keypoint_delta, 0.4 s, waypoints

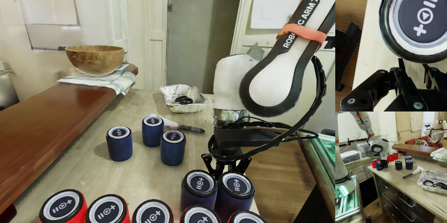R 174 406 359, 3 95 -31, -100 1 -6, 23. Camera 440, 2 45 89, 100 -4 0

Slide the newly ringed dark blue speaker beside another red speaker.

R508497493493502503502501504
